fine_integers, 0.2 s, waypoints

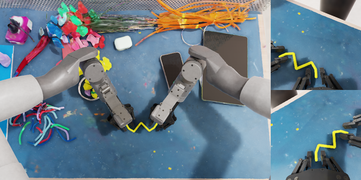R 266 -24 14, -61 37 -70, 52 85 -1, 22. L 258 70 16, -57 -43 -70, -61 80 0, 22. Camera 168 38 1018, 21 1 -98, 6 -100 0
26577,-2360,1449,-6476,-22780,-2623,2191,25843,6953,1580,7568,-22466,3169,2227

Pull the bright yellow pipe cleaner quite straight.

26613,-2374,1451,-6501,-22794,-2597,2129,25832,6957,1596,7574,-22460,3171,2110
